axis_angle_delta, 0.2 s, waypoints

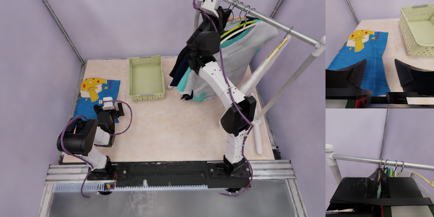R 486 -239 518, 67 -64 37, -72 -68 14, 6. L 355 314 60, 98 14 -16, 13 -99 -9, 91. Camera -145 0 937, 47 2 -88, -2 -100 -3

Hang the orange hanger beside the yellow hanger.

right position: 0.2 0.3 0.5; rotation: -0.15 -0.01 0.99 4.5; gripper: 0.0
left position: 0.0 0.0 0.0; rotation: -0.09 -0.93 0.36 0.1
